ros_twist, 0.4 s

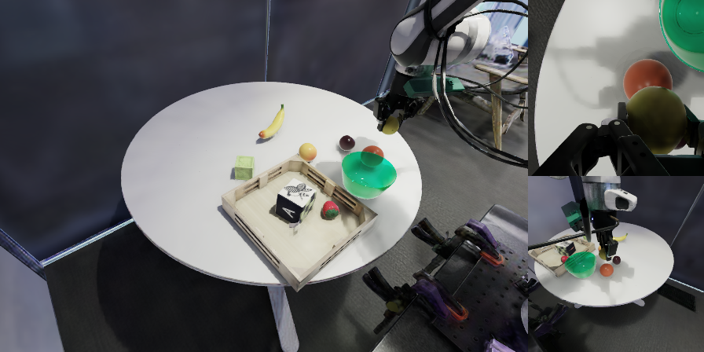R 520 -212 148, -2 3 -100, 48 88 1, 50. Camera 234 499 593, 55 -45 -70, -62 -79 3

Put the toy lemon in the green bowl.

twist: {linear: {x: -0.035, y: 0.111, z: -0.002}, angular: {x: 0.01, y: 0.00, z: 0.00}}
gripper: {position: 0.010}
